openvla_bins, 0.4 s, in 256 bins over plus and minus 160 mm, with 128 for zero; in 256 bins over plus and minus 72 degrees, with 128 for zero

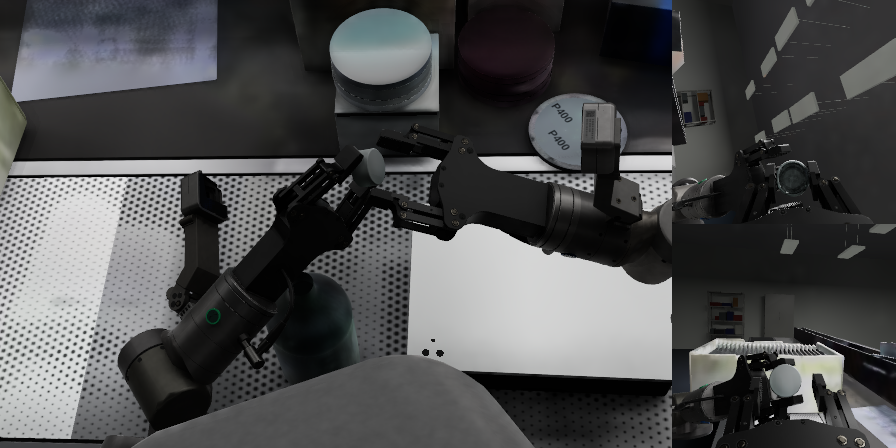R 44 -45 746, -96 -25 -14, 17 -89 43, 49. L 20 -47 751, 66 -74 -14, -53 -32 -79, 30. Camera 948, -9 -52 -85

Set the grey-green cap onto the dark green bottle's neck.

123 127 127 128 128 128 168 128 128 128 128 128 128 0
